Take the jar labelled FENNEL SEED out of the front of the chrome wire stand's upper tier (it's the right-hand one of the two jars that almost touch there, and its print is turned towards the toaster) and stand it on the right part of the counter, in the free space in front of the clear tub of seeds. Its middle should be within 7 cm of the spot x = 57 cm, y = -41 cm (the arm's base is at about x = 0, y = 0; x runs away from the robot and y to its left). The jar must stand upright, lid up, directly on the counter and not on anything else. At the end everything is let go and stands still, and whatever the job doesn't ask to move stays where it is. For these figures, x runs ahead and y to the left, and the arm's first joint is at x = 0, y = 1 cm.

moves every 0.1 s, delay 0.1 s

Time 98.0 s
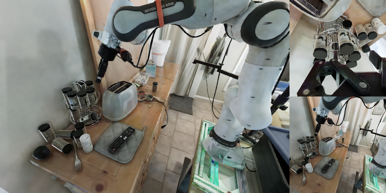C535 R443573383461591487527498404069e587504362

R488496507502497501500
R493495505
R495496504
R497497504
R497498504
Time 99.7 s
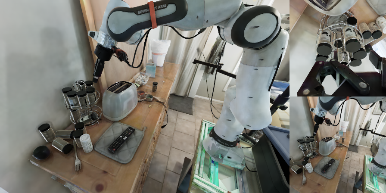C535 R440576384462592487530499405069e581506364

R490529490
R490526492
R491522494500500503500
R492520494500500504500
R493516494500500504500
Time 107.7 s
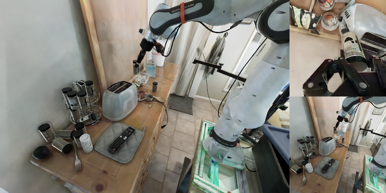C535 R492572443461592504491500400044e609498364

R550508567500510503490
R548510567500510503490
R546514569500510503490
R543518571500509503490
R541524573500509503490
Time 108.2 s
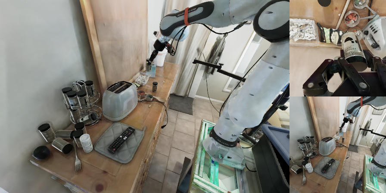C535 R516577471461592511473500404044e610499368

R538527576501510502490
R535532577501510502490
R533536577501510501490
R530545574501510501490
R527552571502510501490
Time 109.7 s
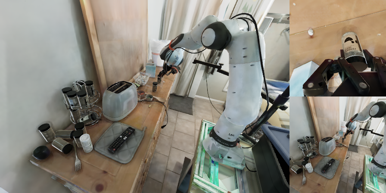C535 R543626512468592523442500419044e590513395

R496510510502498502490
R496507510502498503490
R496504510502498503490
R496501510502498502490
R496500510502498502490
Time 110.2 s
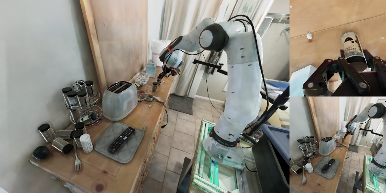C535 R544629512467592523442499419044e589515397

R496500509502498502490
R496500509502498502490
R496500509502499502490
R497500508
R498500506
R498500503
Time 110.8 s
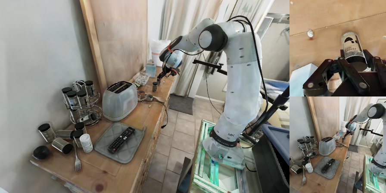C535 R543629514466591524443500418044e589516398

hold
hold
hold
hold
hold
R501500499500500500540
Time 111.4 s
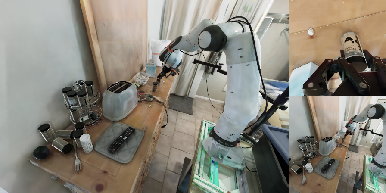C535 R542629515466591524443500418043e588516398

R501500499500500500540
R501500499500500500540
R501500499500500500537
R501500499500500500528
R501500499500500500518
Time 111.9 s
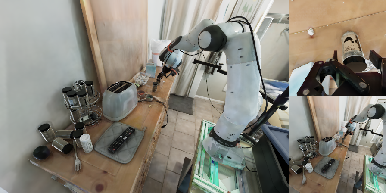C535 R542629515465591524443500418074e588516398

R501500499500500500509
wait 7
R503491496
R507481494
R514463489
R521447484
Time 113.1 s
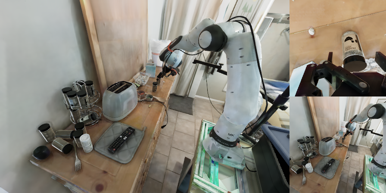C535 R543628515465590525443500418088e590515397

R525437478
R526435472497500500500
R518454473496500500500
R511474477495501500500
R506492482495501499500
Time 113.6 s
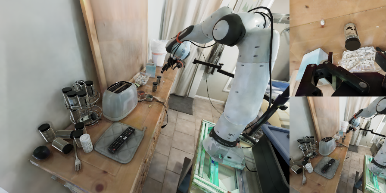C535 R550606512464589527444502417088e598507388

R503502486495501498500
R502504490495501498500
R502502492496501498500
R502499495497501499500
R502498497
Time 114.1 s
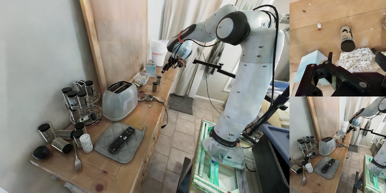C535 R551607509465590525444501417088e600506386

R501497498
R500497499
R499497500
hold
hold
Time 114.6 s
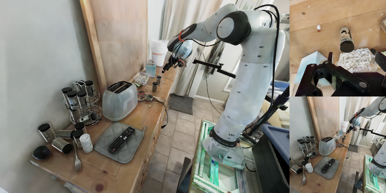C535 R551607509465591524443500418088e600505386

hold
hold
hold
hold
hold
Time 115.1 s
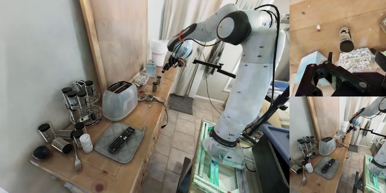C535 R551606508465591524443500418088e600505386

hold
hold
hold
hold
hold
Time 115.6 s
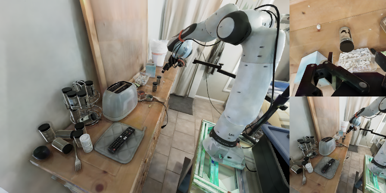C535 R551606508465591524443500418088e600505386

hold
hold
hold
hold
hold
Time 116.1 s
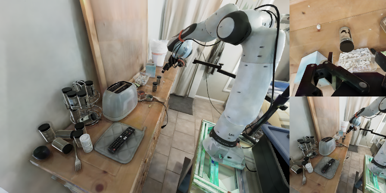C535 R551606508465591524443500418088e600505386

done
